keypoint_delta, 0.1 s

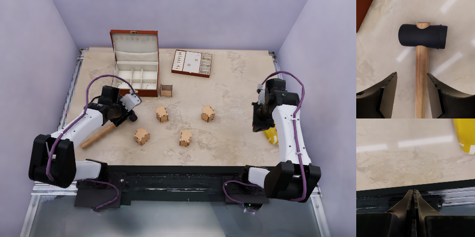R 326 802 382, 2 97 24, 99 1 -12, 2. L -254 894 486, 15 85 51, 61 32 -72, 45. Camera 960, 2 88 47, 100 -2 0

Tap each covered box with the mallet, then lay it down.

R500500500504500500495499501 L501503497499504497494500503
